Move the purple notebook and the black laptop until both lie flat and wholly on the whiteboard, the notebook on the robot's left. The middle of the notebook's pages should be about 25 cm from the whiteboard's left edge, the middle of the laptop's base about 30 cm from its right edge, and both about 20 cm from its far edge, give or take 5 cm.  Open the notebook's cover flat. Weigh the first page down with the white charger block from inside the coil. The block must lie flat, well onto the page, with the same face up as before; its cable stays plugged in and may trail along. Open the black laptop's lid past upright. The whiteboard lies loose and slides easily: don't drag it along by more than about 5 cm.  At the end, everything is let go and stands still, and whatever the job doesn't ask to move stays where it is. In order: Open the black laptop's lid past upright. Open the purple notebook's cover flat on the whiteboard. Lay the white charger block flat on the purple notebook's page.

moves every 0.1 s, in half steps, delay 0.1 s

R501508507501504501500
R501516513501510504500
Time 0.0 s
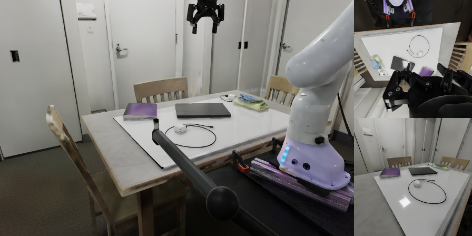C521 R529509495498599512410503456087e621450407

R503534528503522509500
R505548542504532513500
R508562557505540517500
R509572564507546518500
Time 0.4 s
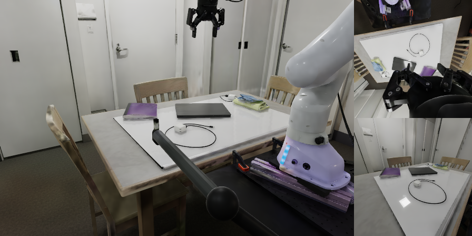C521 R530515500496599514406501467087e620450407

R511576565507550521500
R509578564507552521500
R509578564507552521500
R508578562507552521500
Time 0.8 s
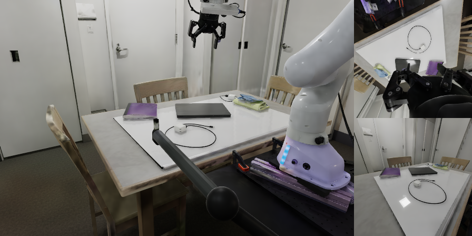C521 R531525508491598519401494487087e618450408

R506578564507552521500
R506576564507552521500
R508576565507554521500
R506576567507554521500
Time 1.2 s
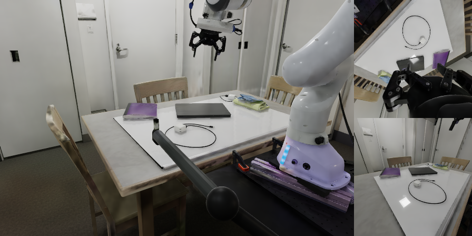C521 R533536518487596525402484512087e614449410

R506576567507552521500
R506578567507552521500
R508578568507552521500
R508578568508552520500
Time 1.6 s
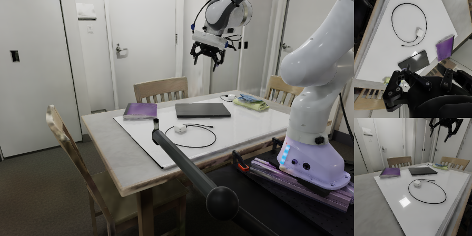C521 R534548527485594532411474536087e608447416

R509578569508552520500
R508578571508552520500
R508578571507552518500
R505580571507550521500
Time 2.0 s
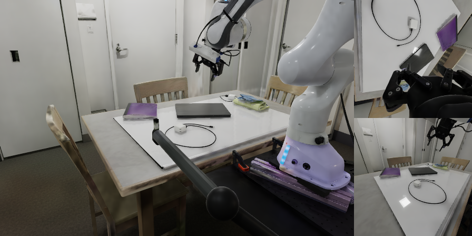C521 R536559536486591540425464556087e601447426

R504572567505546520500
R497554554503536520500
R490540549501530518500
R485526548504526518500
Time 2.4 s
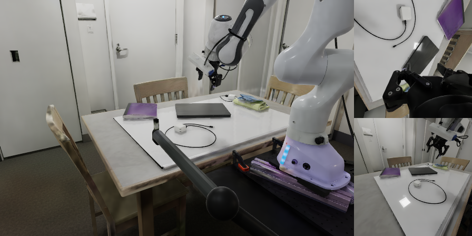C521 R539571543490589545441458569087e597447440

R487536558504534521500
R492550569505542523500
R496562579498548521500
R494550568498538518500
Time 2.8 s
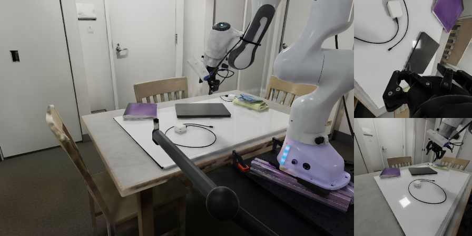C521 R539577549491587549456452576087e602449453

R487536549503524514500e458522549
R487538549497524511500e412522525
R485520537503520509500e380514483
R484506530513518510500e351514450
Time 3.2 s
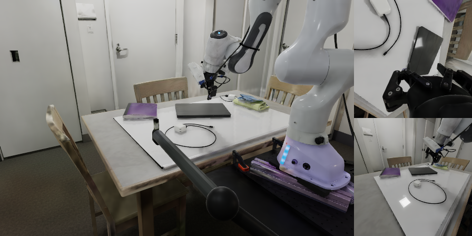C521 R540585555493588547468453583087e602453464

R487516544515530516500e279542426
R491532559520542520500e255566427
R495544572521546521500e249584438
R502548588525548520500e250600445
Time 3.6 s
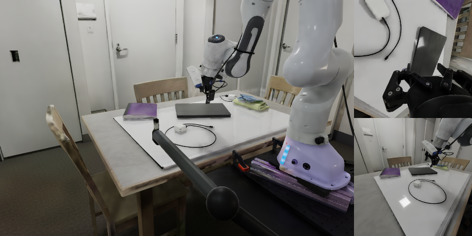C521 R539593553494590544477456587087e587457464

R503548603530540516500e260612455
R499546613534530512500e283622467
R493540607532518505500e322618478
R489546586527504499500
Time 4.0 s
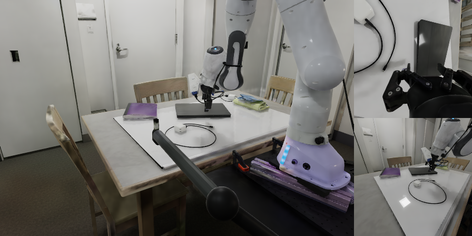C521 R541602559496588548495452588087e569465463

R489538558516498499500
R495520541510500502500
R497502531507500501500
R493490524506502503500
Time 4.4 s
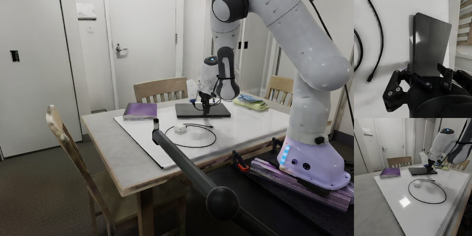C521 R540609565498584554494446584087e555476462

R491488517504502504500
R491490514
R493492510
R497496506
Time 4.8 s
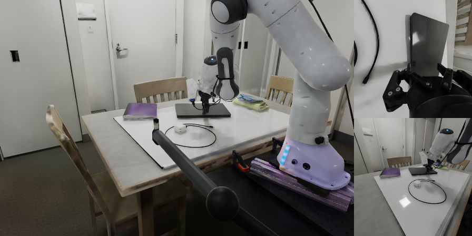C521 R540608567498583555495445583087e554477462

hold
hold
hold
hold
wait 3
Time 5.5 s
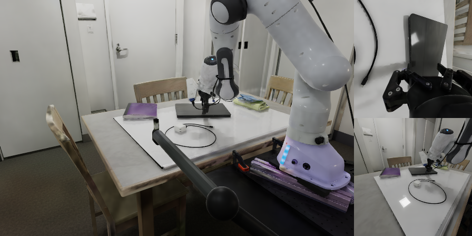C521 R539607568497583556496444583087e554477462

hold
R500506503
R499512504
R499514504
R499518504
R497520506
R497520506
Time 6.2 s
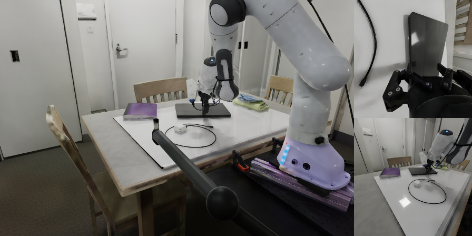C521 R540609568498583556496444583087e553478463

R496520504
R497522503
R497522503e507504518
R497520503e508502520
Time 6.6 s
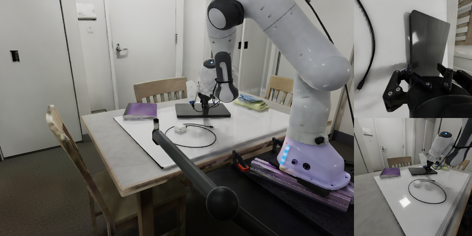C521 R540611569498583556496444582087e551481463

R497522497
R503520492496496499500
R507518493496496499500
R507516496
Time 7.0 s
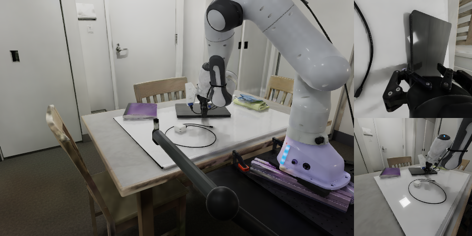C521 R539613569498582557497443582087e550482464

R504516496
R503518497
R503518497
R501518499e513500521
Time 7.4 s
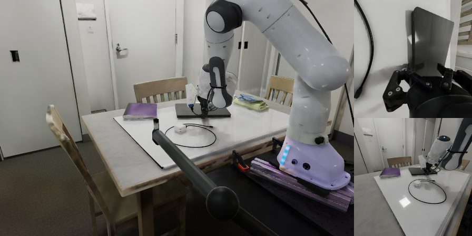C521 R539615569498583556497444582087e550484465

R500518500e511502523
R500520497
R500500500500500500500
R500500500
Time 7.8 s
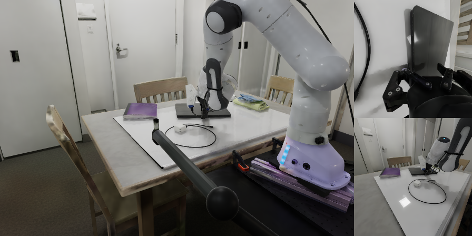C521 R539615570498582558497442582087e550484465

hold
R499502496
R499502496
R499502496499496499478
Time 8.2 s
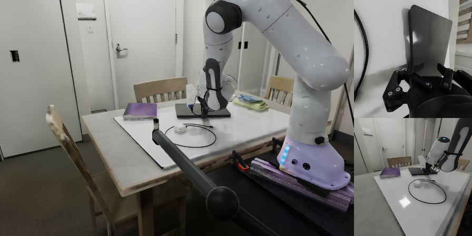C521 R539615571498581558499442581087e549484465

R499502496499496499478
R499502496499498499480
R501500499500500500490
R501500507
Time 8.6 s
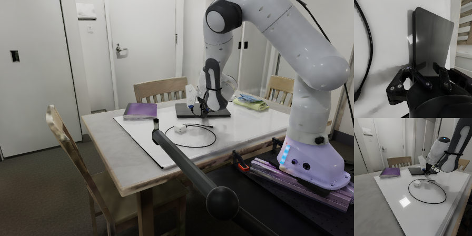C521 R539615569498582558497442582065e550484465

R501500507
R501500507
R501500507
R501500507
R501500507
R501500507
R504490507497498500500
R507482510496496499500
R508472511494494500500
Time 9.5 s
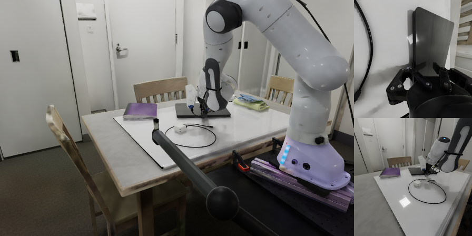C521 R539615569498582558496442582065e550484465

R511462511493494499500
R511442517494496500500
R510424518
R507408524
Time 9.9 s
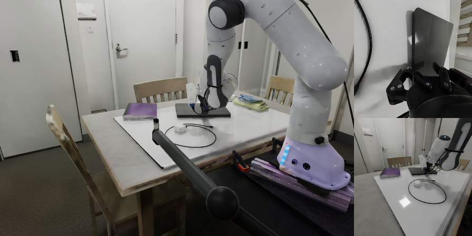C521 R539613570497583556494444582065e553481466

R505394531
R504386547
R505386559
R503388575
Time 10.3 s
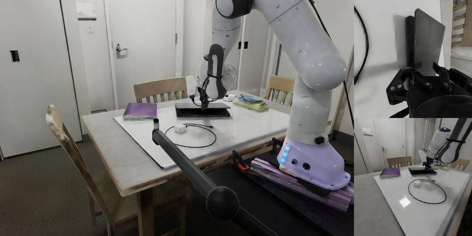C521 R539602574497584555494445583065e561473466

R503392586
R502394596
R500394600
R500402592503500497460
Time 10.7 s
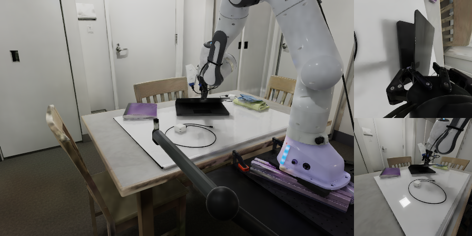C521 R539591582496584554495446584065e569467468

R499412579503500497460
R502438551503500497460
R505462526503500497468
R507482504500500497478
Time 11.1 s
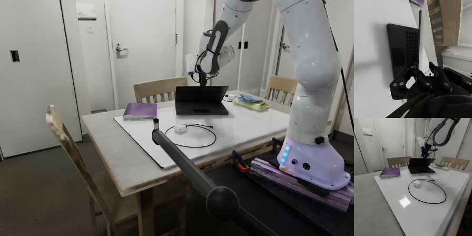C521 R538579592495583555495444583033e575464469

R507492493499500496488
R509492492e499494487
R509492492
R509494492
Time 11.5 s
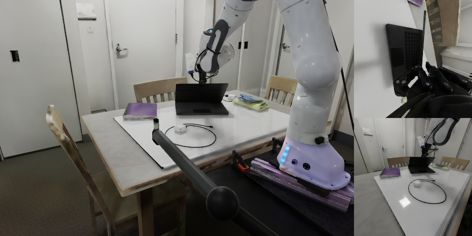C521 R538578592496583556495444583021e575464469

R509496492
R509496492
R509496492
R509498492
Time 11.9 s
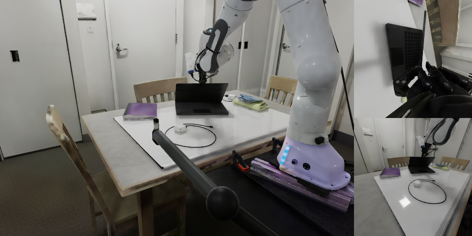C521 R538578592496583556494444583021e574464468

R506500492
R504500493
R501500493
R499500493
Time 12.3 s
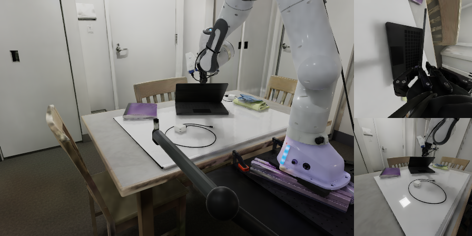C521 R539578591497583555494445583021e574464468

R499500496
R497502497
hold
hold
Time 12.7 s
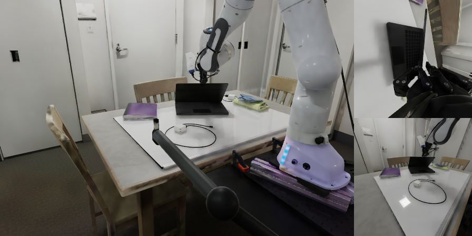C521 R539578591497583555494445583021e575463468

hold
R498502510
R498502518
R497502528
R497502537
R497500545503502500500
R497502548
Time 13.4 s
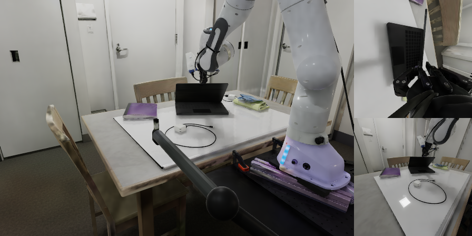C521 R539578591497584554494446584021e575463468

R495504544
R497504542
R495504541504500499478
R497504540504500499478
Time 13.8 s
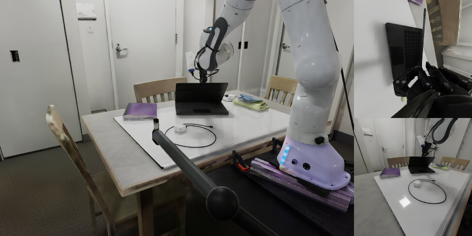C521 R539577592497584554495446584019e576463469

R497504540506500500480
R497504540506500500490
R497506537504500499493
R497508531504500499493
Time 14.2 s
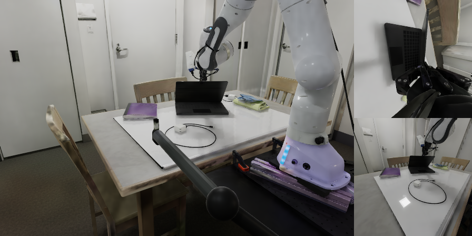C521 R539577593496584554495446584006e576464469

R498510530504500499493
R497512528
R497512528
R497512528
R497512528
R498494527
R498478524
R501466521504496499493
R507456518504494499493
R520456512504486499493
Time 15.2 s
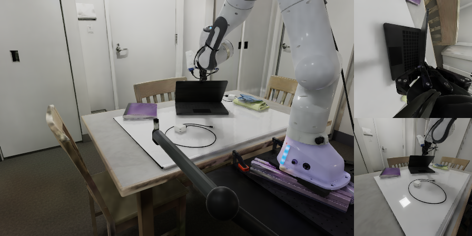C521 R539576594497584554495446584006e576463470

R531460506503478500493
R542462500503474500493
R551468495504470501493
R555472491504470501493
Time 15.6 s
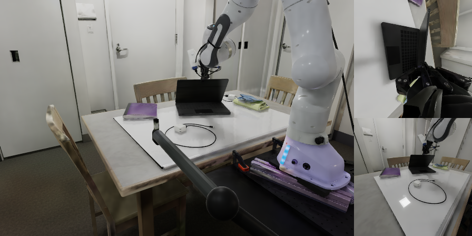C521 R541574595493584553487446583006e581462471

R558474491506470503493
R559474492504470501493
R562476492506470500493
R564478496506472500493
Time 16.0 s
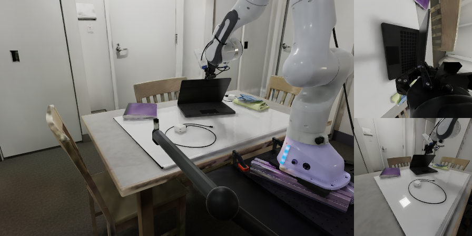C521 R548573594483585550475447581006e593459473

R565478498508472500493
R565480501508472500493
R566480505508472500493
R566484499509476497493
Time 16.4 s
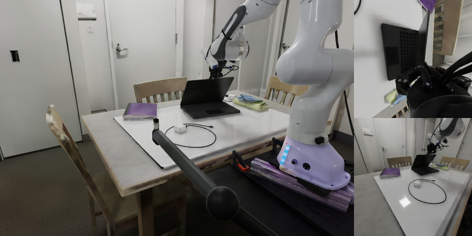C521 R553573593476585547465447577006e603458475

R564490496509482497493
R547492496507488499493
R534498495507494499493
R527504493507498499493
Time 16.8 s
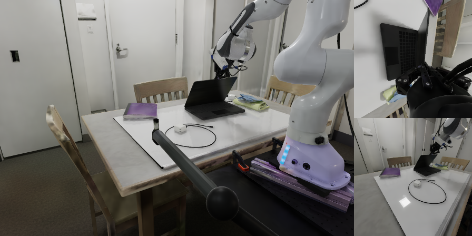C521 R560573591471584546458446573006e611458475

R524510493507500499493
R524512493
R524516493
R524522496
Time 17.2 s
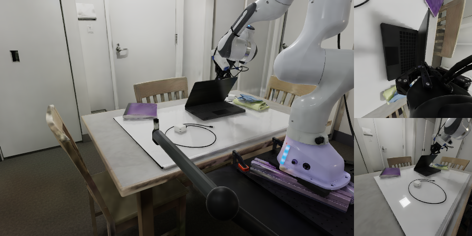C521 R560573590471584546457445572006e613458474

R524526496
R523532497
R523532497
R523532497
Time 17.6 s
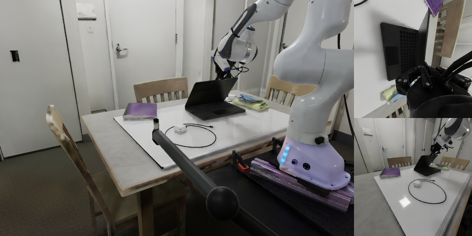C521 R561574590471583547457444571006e613458474

R523532497
R521532499
R521532499
R521532499
R521532499
R521532499
R521532499
R520532503499500499540
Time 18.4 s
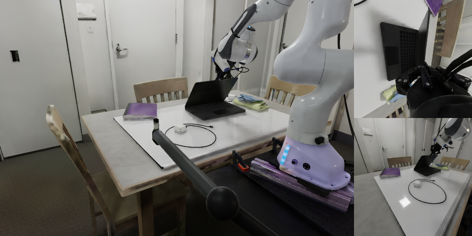C521 R561574590471583548457444571006e613458475

R517532506499500499540
R507522527499502499540
R488506548499504499536
R460482582497506497527
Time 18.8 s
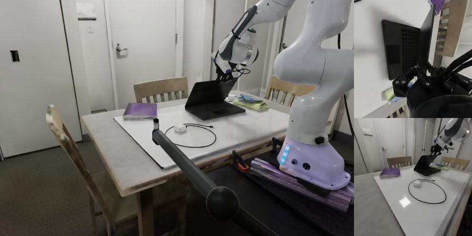C521 R563576591472584547457445571034e612459476

R439468607496508499518
R428464627496508499509
R428468635497508500500
R426482645499506501500
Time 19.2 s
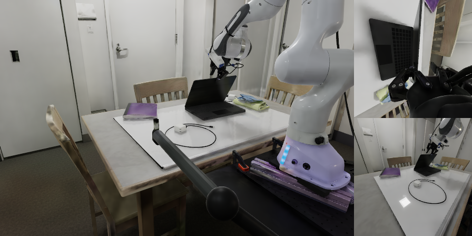C521 R556571602474585546457447573052e606462480

R422496652
R425510649501504501522
R429520642501504501522
R439526624503506500519
